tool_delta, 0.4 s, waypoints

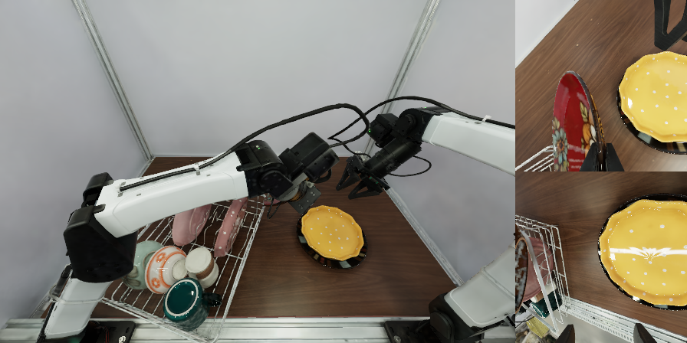R 253 384 380, -55 84 -1, 82 53 -20, 43. L 114 356 355, 37 69 62, 66 28 -70, 6. Camera 582, 0 63 77, 100 0 0

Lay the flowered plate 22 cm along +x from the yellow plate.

R493487494493496503501 L497539522512510513494
